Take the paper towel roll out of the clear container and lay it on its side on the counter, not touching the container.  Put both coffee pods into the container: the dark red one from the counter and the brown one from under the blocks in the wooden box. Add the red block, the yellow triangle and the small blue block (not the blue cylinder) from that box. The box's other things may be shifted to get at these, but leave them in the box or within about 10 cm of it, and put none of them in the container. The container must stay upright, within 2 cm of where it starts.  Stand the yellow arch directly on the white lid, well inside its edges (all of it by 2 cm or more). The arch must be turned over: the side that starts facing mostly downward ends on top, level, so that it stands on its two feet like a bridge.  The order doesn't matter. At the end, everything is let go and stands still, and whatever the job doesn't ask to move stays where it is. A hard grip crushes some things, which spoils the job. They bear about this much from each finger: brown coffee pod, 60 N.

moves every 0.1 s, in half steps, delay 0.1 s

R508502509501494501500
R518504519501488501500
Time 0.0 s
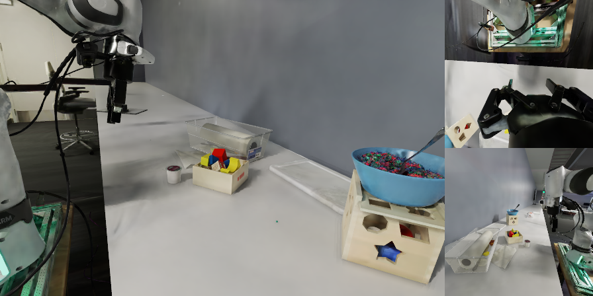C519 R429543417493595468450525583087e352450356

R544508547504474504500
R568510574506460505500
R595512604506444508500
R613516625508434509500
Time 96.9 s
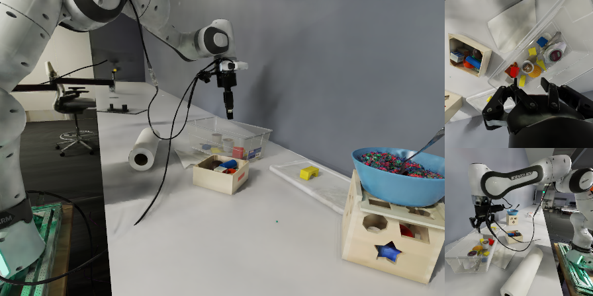C519 R510552499513599491497510599065e420469418

R506502503
R507502504
R507502504
R509502505
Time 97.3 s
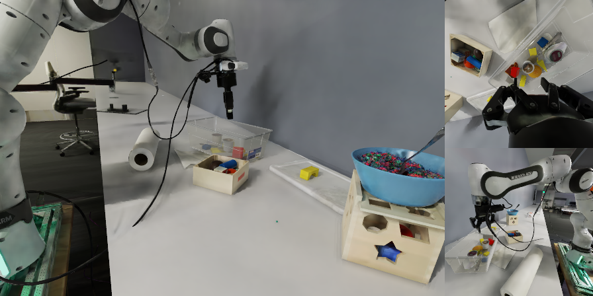C519 R509551499513599490496511599065e420469418

R507502507
R507504507
R507504504
R504502501
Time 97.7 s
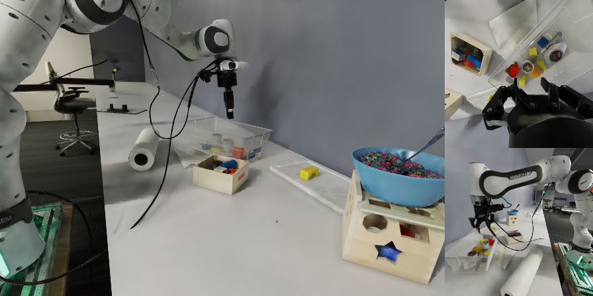C519 R510552500513599489496512599065e421471419

hold
hold
hold
R496498499
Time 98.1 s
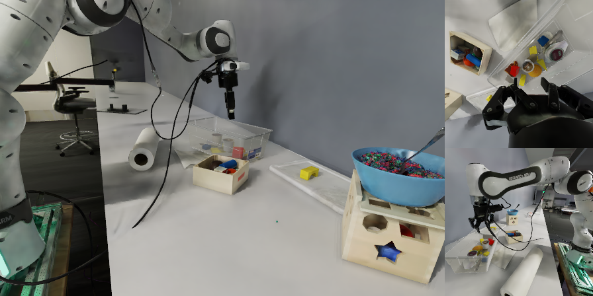C519 R511552500513599489496512599065e421471419

R496500499
R496500499
R496500499
R496500499
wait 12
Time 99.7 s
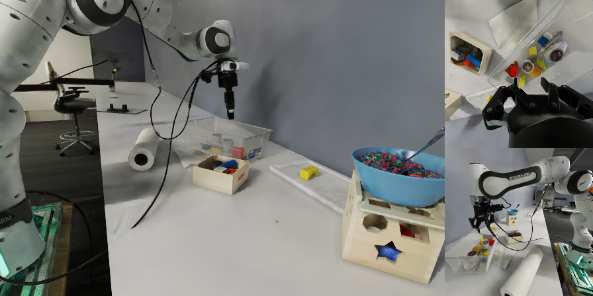C519 R510552499513599489496512599065e421471419

hold
hold
hold
hold
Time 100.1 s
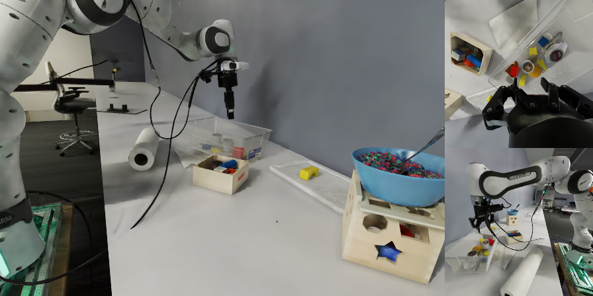C519 R510552499513599489496512599065e421471419

done
